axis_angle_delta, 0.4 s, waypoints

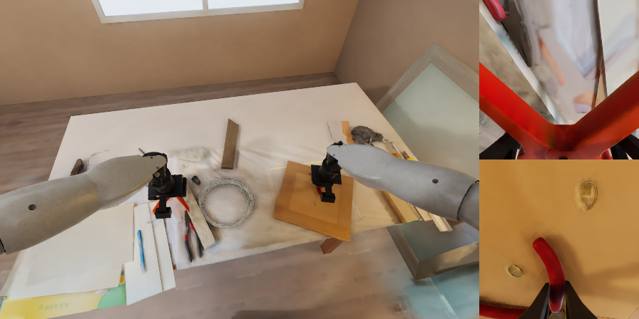R 628 -252 27, 10 -2 -100, 14 99 0, 13. L 558 292 88, 13 3 -99, -8 100 2, 73. Base. Head 0 53. Camera 159 63 816, 60 -1 -80, -2 -100 0

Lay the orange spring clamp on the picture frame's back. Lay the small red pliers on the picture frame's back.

right position: 0.1 0.0 0.0; gripper: 3.0
left position: 0.4 -10.5 0.0; rotation: -0.27 -0.21 -0.94 1.1; gripper: 3.2
